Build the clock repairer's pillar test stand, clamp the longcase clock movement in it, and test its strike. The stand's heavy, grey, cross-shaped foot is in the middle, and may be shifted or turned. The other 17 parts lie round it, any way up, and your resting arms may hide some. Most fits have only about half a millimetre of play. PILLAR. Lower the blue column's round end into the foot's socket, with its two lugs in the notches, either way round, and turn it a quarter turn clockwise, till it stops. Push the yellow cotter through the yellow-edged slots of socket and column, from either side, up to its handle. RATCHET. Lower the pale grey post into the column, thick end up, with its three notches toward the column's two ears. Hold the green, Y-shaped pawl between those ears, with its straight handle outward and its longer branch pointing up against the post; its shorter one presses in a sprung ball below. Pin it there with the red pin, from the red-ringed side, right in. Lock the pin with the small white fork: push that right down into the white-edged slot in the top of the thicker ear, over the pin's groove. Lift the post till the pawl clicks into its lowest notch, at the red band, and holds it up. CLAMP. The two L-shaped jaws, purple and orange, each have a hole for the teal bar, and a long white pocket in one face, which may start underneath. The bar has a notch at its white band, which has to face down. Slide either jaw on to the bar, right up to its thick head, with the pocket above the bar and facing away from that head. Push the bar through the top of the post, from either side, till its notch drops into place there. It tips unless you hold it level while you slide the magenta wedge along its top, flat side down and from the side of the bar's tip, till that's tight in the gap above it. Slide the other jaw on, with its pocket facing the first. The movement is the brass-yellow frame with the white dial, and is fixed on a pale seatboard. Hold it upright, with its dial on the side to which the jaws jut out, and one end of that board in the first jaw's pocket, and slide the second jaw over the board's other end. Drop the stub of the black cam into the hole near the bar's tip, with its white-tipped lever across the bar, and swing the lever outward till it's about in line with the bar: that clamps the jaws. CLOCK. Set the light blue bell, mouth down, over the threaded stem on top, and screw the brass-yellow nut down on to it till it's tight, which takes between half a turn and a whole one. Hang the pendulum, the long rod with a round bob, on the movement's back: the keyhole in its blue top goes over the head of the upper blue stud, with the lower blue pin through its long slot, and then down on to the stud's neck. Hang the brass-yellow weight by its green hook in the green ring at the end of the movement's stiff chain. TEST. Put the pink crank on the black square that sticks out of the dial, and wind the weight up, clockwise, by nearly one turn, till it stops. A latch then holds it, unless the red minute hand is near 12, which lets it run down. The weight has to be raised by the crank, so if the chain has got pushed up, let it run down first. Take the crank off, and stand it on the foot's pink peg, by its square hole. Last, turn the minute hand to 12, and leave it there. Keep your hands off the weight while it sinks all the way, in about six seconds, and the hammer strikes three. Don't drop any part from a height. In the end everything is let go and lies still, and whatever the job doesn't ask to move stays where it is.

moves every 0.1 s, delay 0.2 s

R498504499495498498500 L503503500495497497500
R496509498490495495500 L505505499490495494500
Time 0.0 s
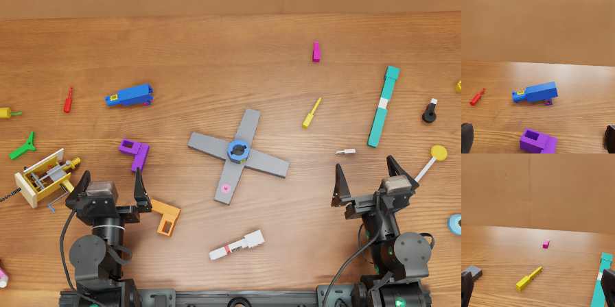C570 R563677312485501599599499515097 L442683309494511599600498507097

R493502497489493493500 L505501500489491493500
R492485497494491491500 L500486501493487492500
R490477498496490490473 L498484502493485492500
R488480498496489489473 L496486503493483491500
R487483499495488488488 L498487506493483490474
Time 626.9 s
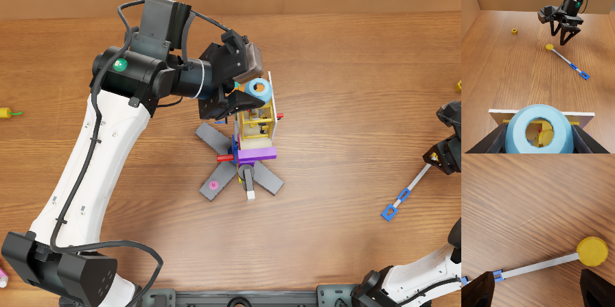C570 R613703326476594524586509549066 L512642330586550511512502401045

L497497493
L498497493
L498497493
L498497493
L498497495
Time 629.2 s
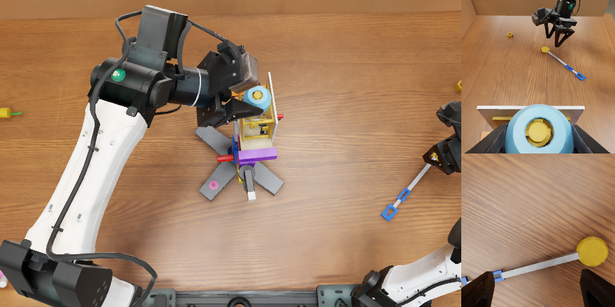C570 R613703326476594524586509549066 L512643327587548509510502400045

L500505504
L500505503
L500505503
L500505503
L500505503
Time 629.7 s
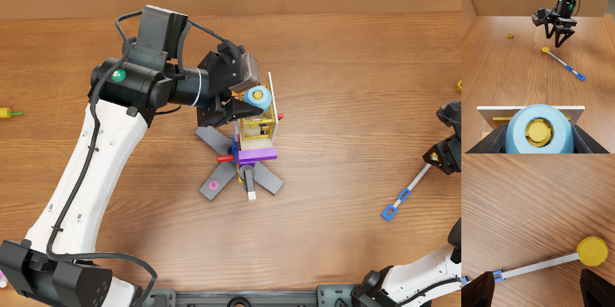C570 R613703326476594524586509549066 L512643327588547510509503400045

L500505503
L500505502
L500505502
L500505502
L500505502
L500504501
L500504501
L500504501
L500504501
L500503501
L500503501
L500503501
L500503501
L500503501
L500503501
L500503501
L499501501
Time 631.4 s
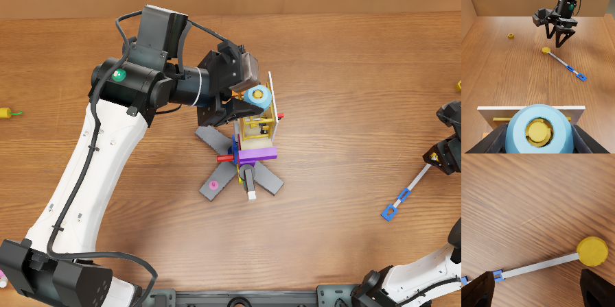C570 R613703326476594524586509549066 L512643328588547510509503400045

L499499500
L499496501
L499493501
L499493501
L499493501
L499493501
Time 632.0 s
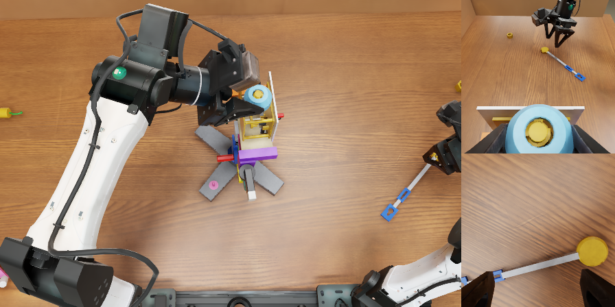C570 R613703326476594524586509549066 L512643328588548509509502400045

L499493501
L499493501
L499493501
L500493500
L500493500
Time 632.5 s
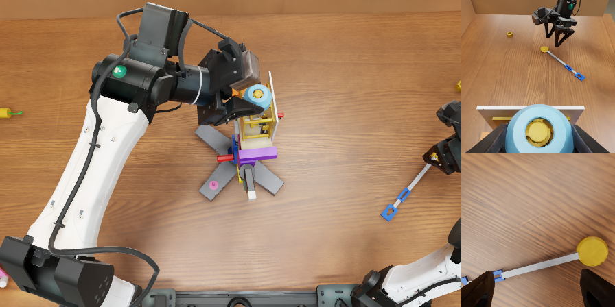C570 R613703326476594524586509549066 L512643328587548509509501400045

L502490498502501497490
L502486496502502496490
L502486495503502496490
L502486495503502496490
L502487495502502496490
L501488496502502497490
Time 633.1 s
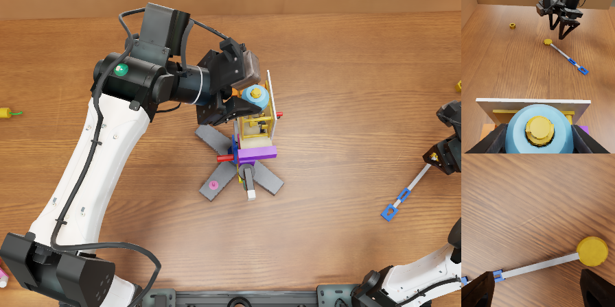C570 R613703326476594524586509549066 L511646329585551510512500401045

L501490496502501498490
L500493497
L500497498
hold
hold
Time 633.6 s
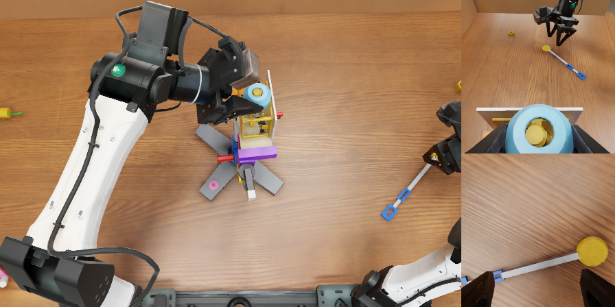C570 R613703326476594524586509549066 L511643328587549510510502401045

hold
L500500501
L500500502
L499501503498499500490
L499504504497499501490
L499505504497499501490
L499506504497499501490
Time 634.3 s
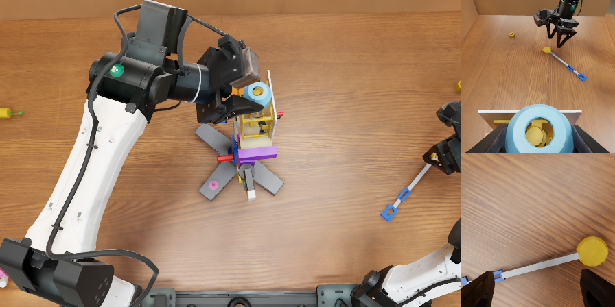C570 R613703326476594524586509549066 L511642328587548510510502401045

L499508504497499501490
L499509504497499501490
L499508504497499501490
L499509504497499501490
L499508504497499501490
L499508504497500501490
L499508503
L500505502
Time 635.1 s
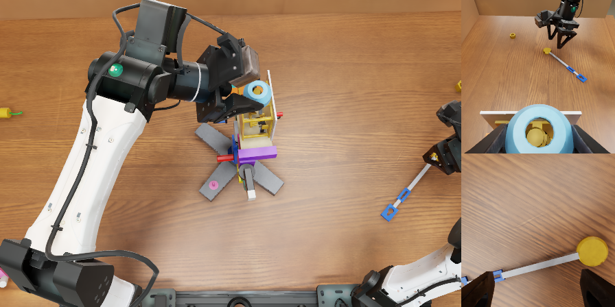C570 R613703326476594524586509549066 L511641328587548511511502401045

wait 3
L501500500
L501502500
L501502500
L501503500
L501504500
L501505500
L501506500
L501506499
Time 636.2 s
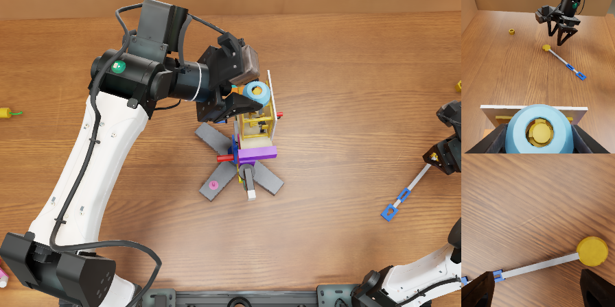C570 R613703326476594524586509549066 L511643329587549510512499401045

L501506499
L501507499
L501507499
L500505498
L500504499
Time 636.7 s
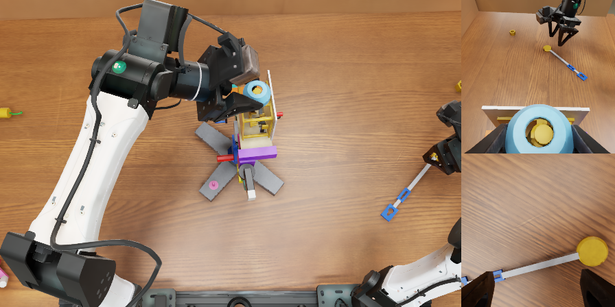C570 R613703326476594524586509549066 L511643330587549510511500401045

L499504499
L499504500
L499504500
L499504501
L499504501
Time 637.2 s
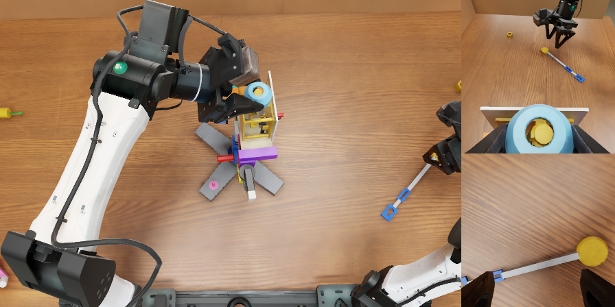C570 R613703326476594524586509549066 L512644329588547508510499401045

L499504501
L499503501
L499503502
L499503502
L499503502
L499500501
L500498500499500501490
L500495500
L500492501
L501492502
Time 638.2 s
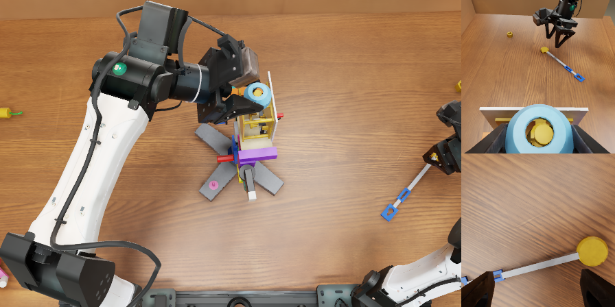C570 R613703326476594524586509549066 L511644329587548509510499401045

L502493502
L503493502
L503493502
L503493502
L503493502
L502494501
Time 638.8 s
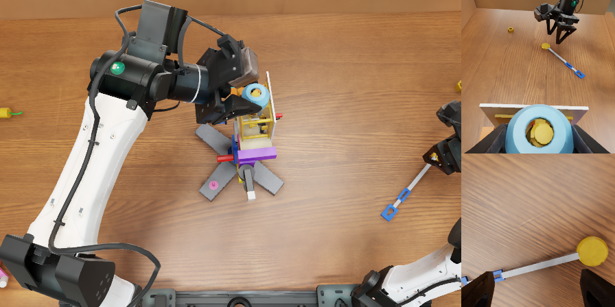C570 R613703326476594524586509549066 L511644328586550509511499401045

L502494499
L502494498500501497490
L502494498501501497490
L502494498
L502494498
L501495497
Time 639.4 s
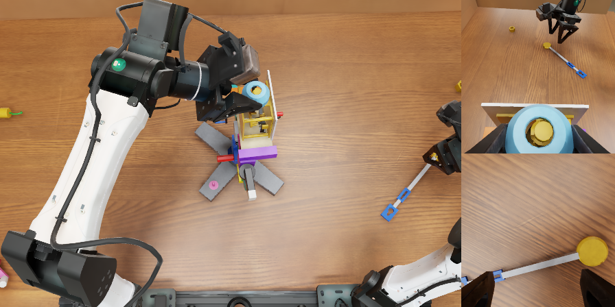C570 R613703326476594524586509549066 L511643330586550510512499401045

L501496497
L500497497
L500498497
L499499498
L499499498
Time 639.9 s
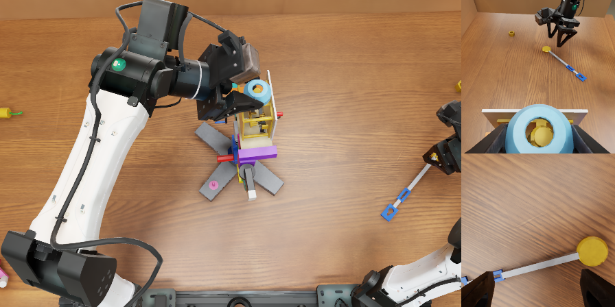C570 R613703326476594524586509549066 L512642330587549509511500401045

L499499498
L500498498
L500498498
L499497499
hold
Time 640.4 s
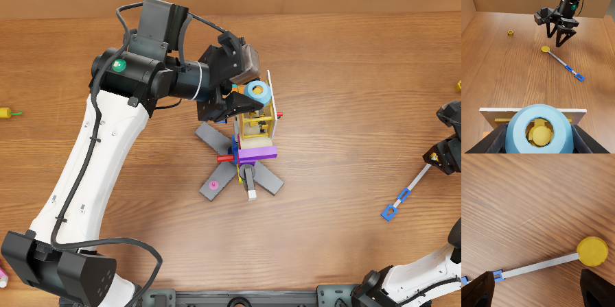C570 R613703326476594524586509549066 L511643329587548509511499401045

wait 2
L500501500
hold
L500503500500500502490
L499504500
L499503501
L499503501
L499503501
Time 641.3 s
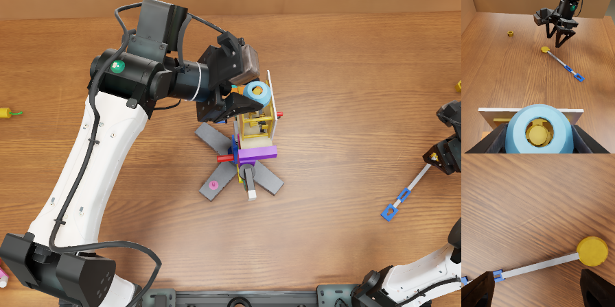C570 R613703326476594524586509549066 L511642329587548509511499401045

L499503501
L499503502
L499503501
L500502501
hold
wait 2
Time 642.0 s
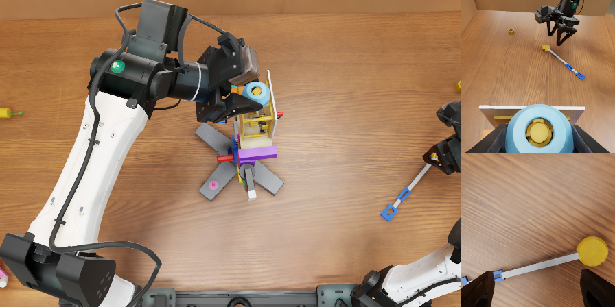C570 R613703326476594524586509549066 L511643329586549509511499401045

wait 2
L502501500
L502502500
L502504500
L502505500
L502506500
L502504499
L501504498
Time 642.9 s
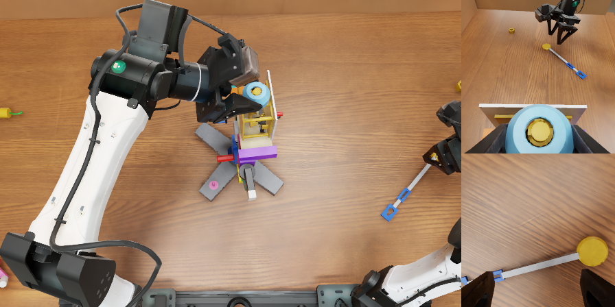C570 R613703326476594524586509549066 L511644329586550510511500401045

L501504499
L501504499
L501504499
L501504499
L500504500
